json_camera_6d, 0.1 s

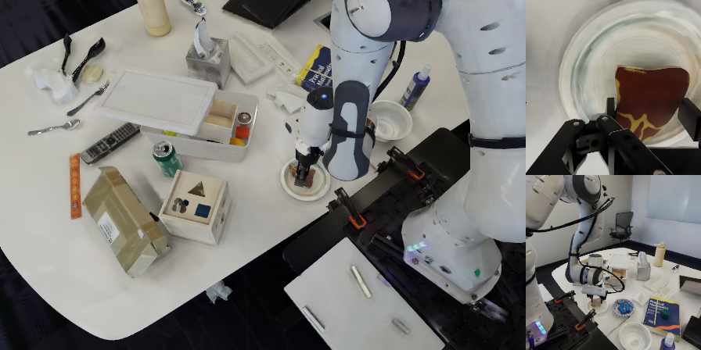R 115 0 1068, -4 49 87, -26 84 -48, 61. Camera 978, 1 -46 -89
{"arm": {"position": [0.115, 0.000, 1.068], "rotation": [0.966, 0.241, -0.094, -0.256, 0.837, -0.483], "gripper": 0.061}}

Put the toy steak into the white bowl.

{"arm": {"position": [0.121, -0.032, 1.011], "rotation": [0.968, 0.229, -0.101, -0.249, 0.838, -0.486], "gripper": 0.022}}
